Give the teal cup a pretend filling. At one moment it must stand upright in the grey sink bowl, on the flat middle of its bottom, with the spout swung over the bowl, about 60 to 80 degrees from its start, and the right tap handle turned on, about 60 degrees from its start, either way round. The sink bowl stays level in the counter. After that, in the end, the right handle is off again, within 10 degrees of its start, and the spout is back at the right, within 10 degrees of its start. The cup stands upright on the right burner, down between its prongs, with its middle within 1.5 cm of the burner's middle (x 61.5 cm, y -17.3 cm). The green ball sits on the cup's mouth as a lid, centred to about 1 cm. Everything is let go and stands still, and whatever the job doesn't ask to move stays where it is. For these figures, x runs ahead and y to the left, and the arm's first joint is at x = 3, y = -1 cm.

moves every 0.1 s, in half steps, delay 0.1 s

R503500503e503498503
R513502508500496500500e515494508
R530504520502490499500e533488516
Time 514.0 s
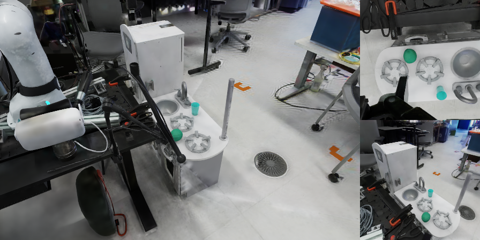C541 R454573469497600499458499591087e349487417

R551508534502482499500e554480530
R575512549504474501500e582474544
R597520564504466501500e608472559
R616532577507460502500e633474571
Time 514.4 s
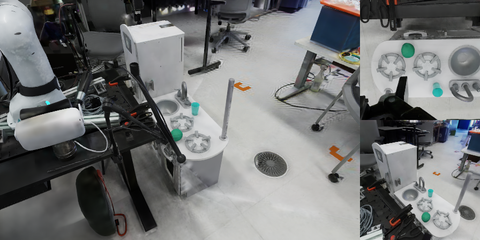C541 R459575472498600500451499587087e355485420

R631548589508456504500e654480582
R642566598509454503500e671492590
R652586603509450503500e684508597
R660606607511446503500e694526600
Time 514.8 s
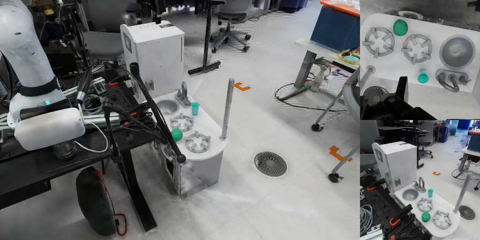C541 R475582483498600502433497574087e373483429

R662628606511444503500e701548602
R662648606513444502500e704570599
R659668603513444500500e701594595
R651688599515444499500e694616589
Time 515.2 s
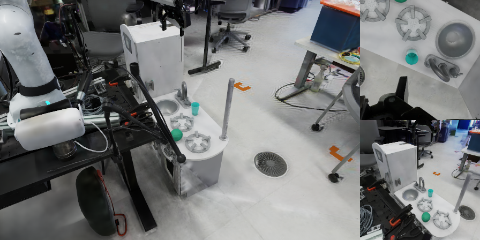C541 R495600496497600506415494553087e398488442

R639702595516444497500e683636582
R626716587516446497500e670654574
R612722577517448494500e652666563
R596726567517452494500e634676554
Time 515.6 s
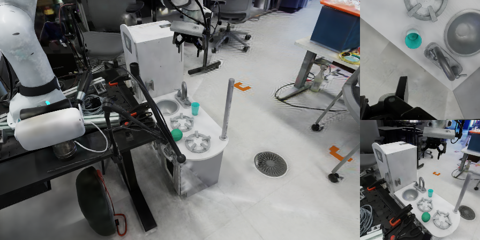C541 R512631508495599510404493527087e423505454

R582724557517454494500e616682544
R566718546516458492500e596682534
R553706537516462491500e578678525
R541692528516466491500e559668518
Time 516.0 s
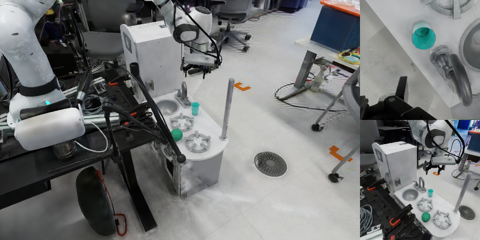C541 R519665513494599514400493504087e439528461

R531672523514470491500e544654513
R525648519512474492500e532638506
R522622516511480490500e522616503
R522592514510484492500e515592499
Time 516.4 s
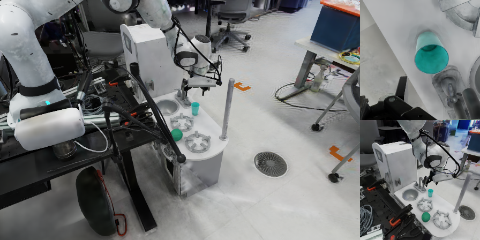C541 R520692514494598516401496489087e446548464

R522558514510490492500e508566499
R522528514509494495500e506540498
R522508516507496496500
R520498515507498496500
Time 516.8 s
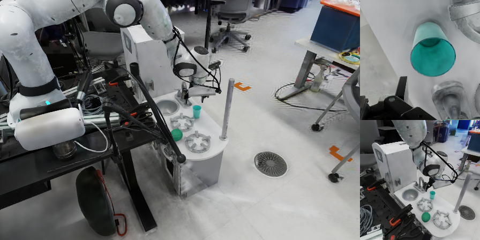C541 R520702514495598518401497484087e447558464

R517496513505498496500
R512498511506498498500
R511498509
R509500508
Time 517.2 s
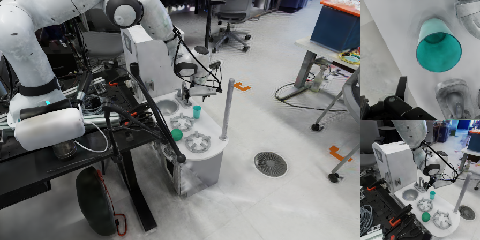C541 R521701514495598518401498483087e447558464

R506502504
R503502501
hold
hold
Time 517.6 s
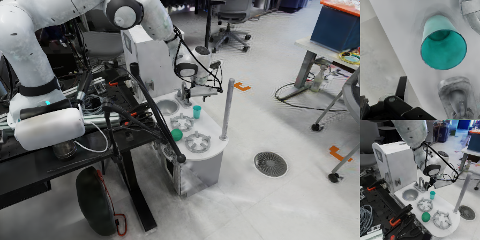C541 R522701515496598520402499482087e447559464

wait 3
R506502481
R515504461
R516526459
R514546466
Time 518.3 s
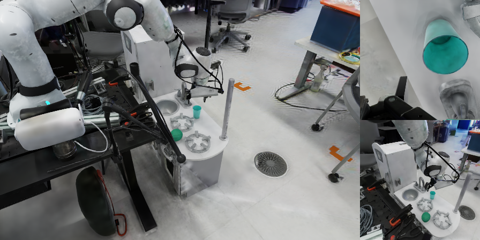C541 R523702513496598520402499482087e448560463

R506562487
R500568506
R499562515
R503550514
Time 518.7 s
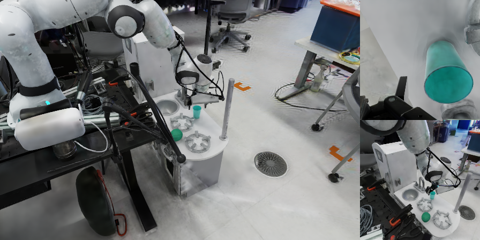C541 R524709510495598521401499483087e448566461

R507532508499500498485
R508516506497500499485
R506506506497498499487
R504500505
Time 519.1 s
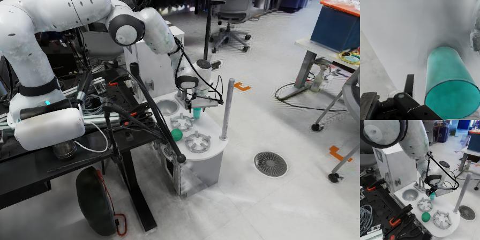C541 R524714510496598521401499483073e448572461

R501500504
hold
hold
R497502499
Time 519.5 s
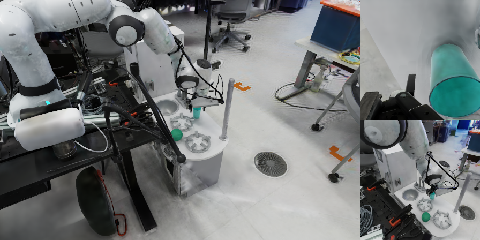C541 R525714511496598522401500483071e448572461

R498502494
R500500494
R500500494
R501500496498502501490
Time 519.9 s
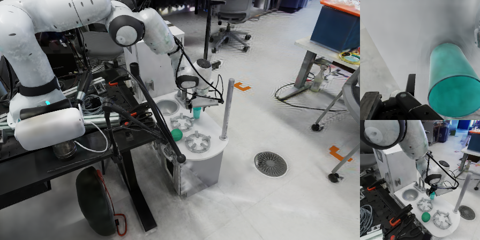C541 R524714511496598521402499482071e448573462

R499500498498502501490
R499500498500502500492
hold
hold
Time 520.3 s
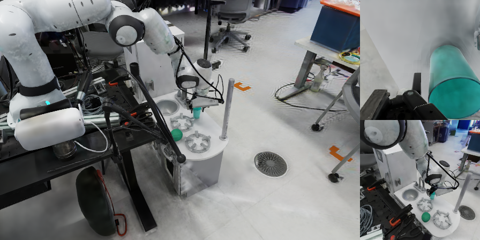C541 R524714511496598520402499482061e448573462

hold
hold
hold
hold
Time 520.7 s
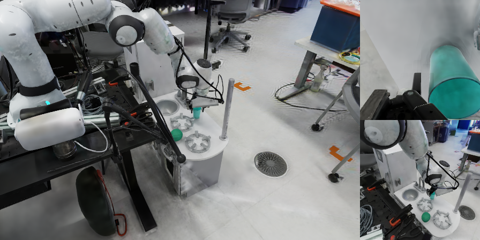C541 R524714511496598520401499483061e448573462

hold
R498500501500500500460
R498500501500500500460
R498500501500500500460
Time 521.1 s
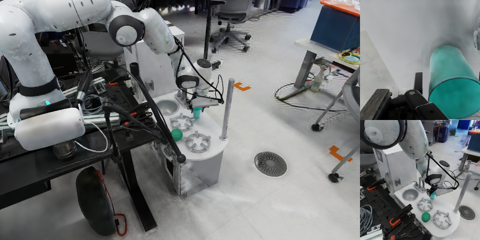C541 R524714511496598520401499483053e448573462

R498500501500500500460
R498500501500500500460
R498500501500500500460
hold
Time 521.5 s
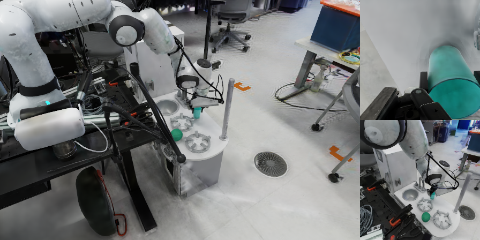C541 R524714511496598520401499483048e448572462

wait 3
R498478501
R498456501
R484422501
R469392502
R438404504
R410428503
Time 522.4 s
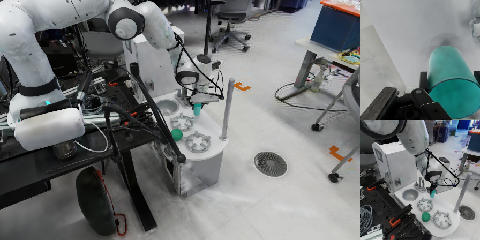C541 R524709512496598520401500483048e448567462

R390456499
R383476497
R384484499
R388484499
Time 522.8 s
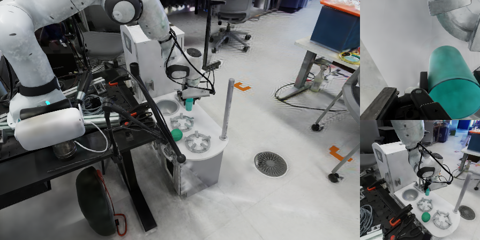C541 R510703514495598520402499482048e447553463

R396484511
R405484523
R411486532
R423490547
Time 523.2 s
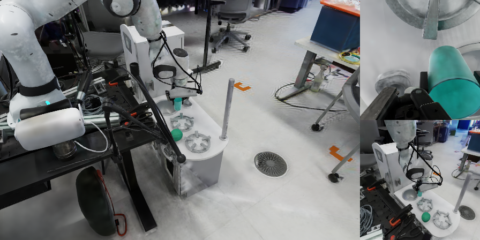C541 R495704517495598520402499481048e445549466

R432496556
R441500562
R454520559
R463542554
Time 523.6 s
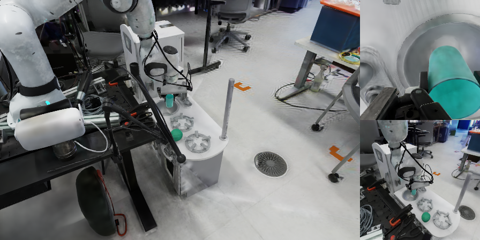C541 R484705525494598520402498481048e442548471

R475560546
R493552530501504496490
R511558520501504496490
R522558509501504496490
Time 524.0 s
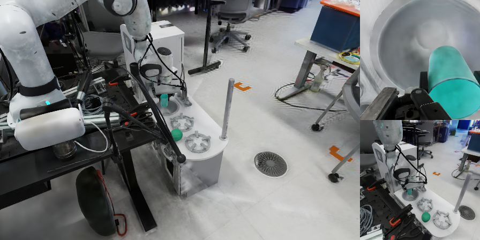C541 R475711533493598520402497481048e439553477

R525556506501506496490
R525554506501504496490
R523548507501504496490
R524536509500504494490
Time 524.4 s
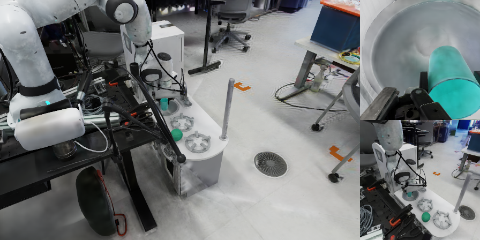C541 R475718533493598520402497482048e439559478

R524528509500502494490
R522526508500502494490
R521524506
R520526504
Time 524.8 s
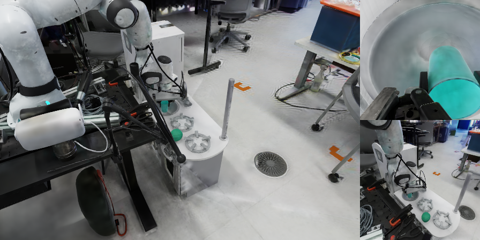C541 R476722534494598520402497482048e439563478

R520528504
R522524503
R522518503
R520512504
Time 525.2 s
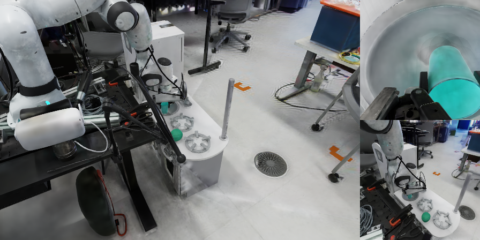C541 R476724534494598520402497482048e439566479

R520508504
R520506504
R516506503
R509504501
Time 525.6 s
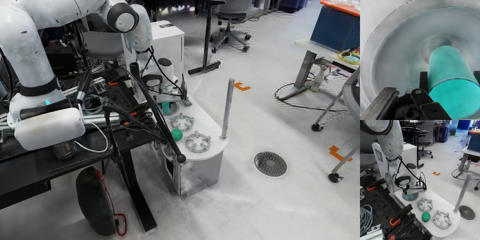C541 R477725534495598520402499483048e438567479

R504504501
hold
hold
hold
